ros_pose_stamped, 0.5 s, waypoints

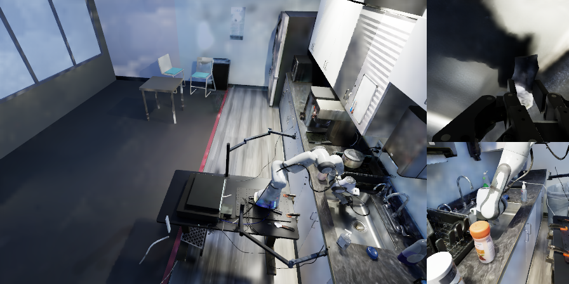R 645 100 -86, 24 15 -96, -50 86 2, 27. Camera -367 -1227 1500, -9 79 -61, 99 12 0
pose: {position: {x: 0.6452, y: 0.0999, z: -0.0864}, orientation: {x: -0.258, y: 0.956, z: 0.045, w: 0.135}}
gripper: {position: 0.0266}

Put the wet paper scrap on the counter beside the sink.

pose: {position: {x: 0.6440, y: 0.0963, z: -0.0741}, orientation: {x: -0.255, y: 0.956, z: 0.043, w: 0.137}}
gripper: {position: 0.0000}
